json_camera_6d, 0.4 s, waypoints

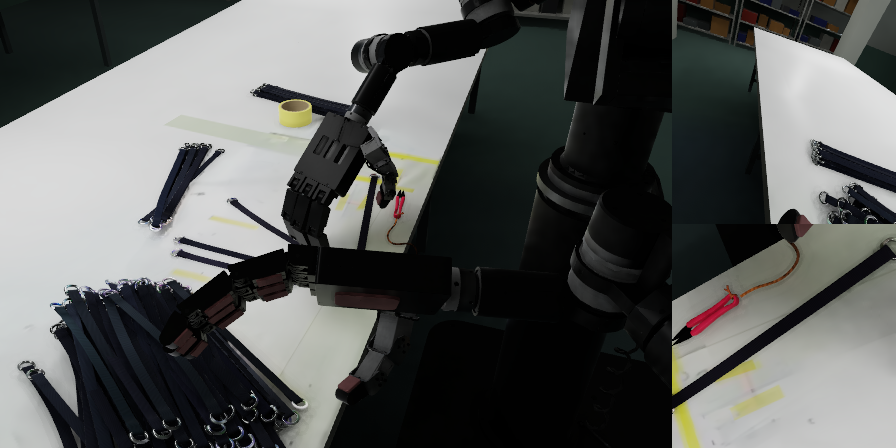R 55 -27 1144, 43 89 -16, -68 44 59, 104, tips -36 85 167, 35 194 214, 32 217 186, 29 241 160. L -19 176 618, -53 56 63, 75 -3 66, 122, tips -34 -91 164, 69 -223 214, 66 -250 188, 62 -267 155. Camera 704, 0 -82 -57
{"right": {"position": [0.055, -0.027, 1.144], "rotation": [-0.593, 0.144, -0.792, -0.679, 0.440, 0.588], "gripper": 0.104, "thumb": [-0.036, 0.085, 0.167], "index": [0.035, 0.194, 0.214], "middle": [0.032, 0.217, 0.186], "ring": [0.029, 0.241, 0.160]}, "left": {"position": [-0.019, 0.176, 0.618], "rotation": [-0.396, -0.826, 0.402, 0.747, -0.035, 0.664], "gripper": 0.122, "thumb": [-0.034, -0.091, 0.164], "index": [0.069, -0.223, 0.214], "middle": [0.066, -0.250, 0.188], "ring": [0.062, -0.267, 0.155]}}

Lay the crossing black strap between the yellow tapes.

{"right": {"position": [0.047, -0.030, 1.147], "rotation": [-0.476, 0.191, -0.858, -0.702, 0.505, 0.502], "gripper": 0.104, "thumb": [-0.036, 0.085, 0.166], "index": [0.035, 0.195, 0.215], "middle": [0.032, 0.218, 0.187], "ring": [0.029, 0.241, 0.160]}, "left": {"position": [-0.019, 0.176, 0.618], "rotation": [-0.396, -0.826, 0.402, 0.747, -0.035, 0.664], "gripper": 0.122, "thumb": [-0.034, -0.091, 0.164], "index": [0.069, -0.223, 0.214], "middle": [0.065, -0.250, 0.188], "ring": [0.061, -0.267, 0.155]}}
